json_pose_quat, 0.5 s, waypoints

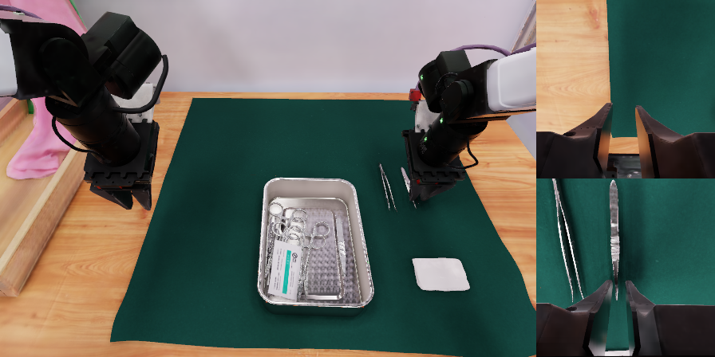R 368 -264 26, 38 -1 -92, -2 -100 1, 15. L 265 188 119, 36 1 -93, 0 -100 -1, 25. Camera -69 -10 494, 71 2 -70, 2 -100 -1
{"right": {"position": [0.368, -0.264, 0.026], "rotation": [0.005, 0.981, -0.007, 0.194], "gripper": 0.015}, "left": {"position": [0.265, 0.188, 0.119], "rotation": [0.003, -0.983, 0.001, -0.183], "gripper": 0.025}}

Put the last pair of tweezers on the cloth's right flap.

{"right": {"position": [0.328, -0.193, 0.102], "rotation": [0.019, 0.982, -0.015, 0.185], "gripper": 0.022}, "left": {"gripper": 0.026}}
